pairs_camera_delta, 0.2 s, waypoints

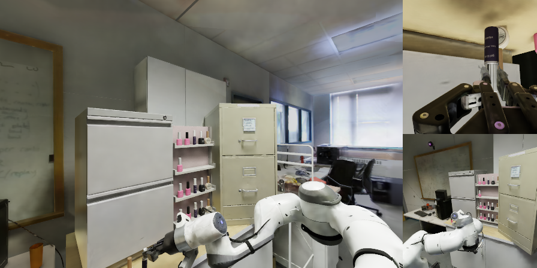R -224 484 651, -83 50 26, -32 -4 -95, 16. Camera 573, -1 -100 1

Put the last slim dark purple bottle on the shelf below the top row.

position x=+43 y=-77 z=+40 rotation rx=+1.6 ry=+3.1 rz=-1.5 grip=-16
